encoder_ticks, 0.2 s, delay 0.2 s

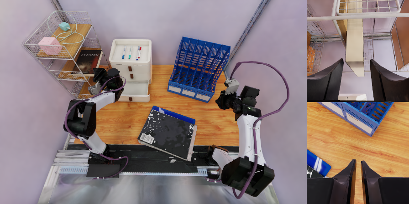R joints -21 59 51 -33 -29 -23, 294 -349 195, 79 21 -58, 25 -97 0, 9. L joints -12 99 58 37 -83 -90, 443 379 262, 33 94 -1, 5 -1 100, 40. Camera -114 11 860, 51 2 -86, 2 -100 -1
1808,2721,2626,1674,1716,1790,9,1910,3170,2712,2475,1107,1023,40

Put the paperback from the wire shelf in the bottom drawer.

1808,2721,2626,1674,1716,1790,8,1910,3175,2714,2496,1104,1026,42
